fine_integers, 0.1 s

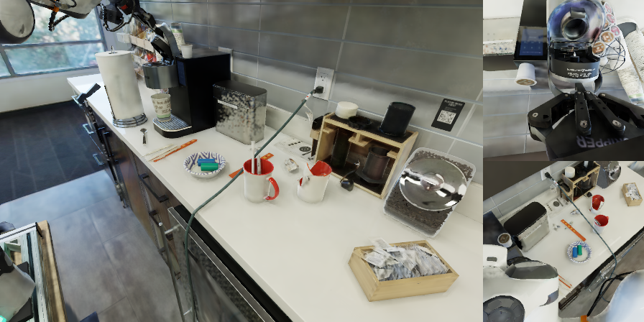R 672 490 421, 70 13 -70, -11 99 7, 0. Camera 242 -586 515, 53 65 -54, 78 -63 1
67173,48978,42055,-951,23449,1416,21

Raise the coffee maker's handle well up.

69851,49149,42556,-895,23491,1787,3
